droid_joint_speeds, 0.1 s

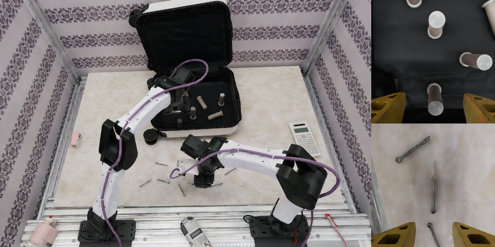R joints 55 93 61 -49 -6 -29, 163 -38 69, 1 19 -98, 99 -10 -1, 32. L joints -31 128 121 -65 -9 -34, 433 42 132, 35 -2 -94, 1 -100 3, 51. Camera -174 -15 977, 54 3 -84, -2 -100 -4

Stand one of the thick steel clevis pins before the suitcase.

[0.00, 0.00, 0.00, 0.00, 0.00, 0.00, 0.67, 0.00, 0.03, 0.04, -0.01, 0.04, 0.00, 0.45]
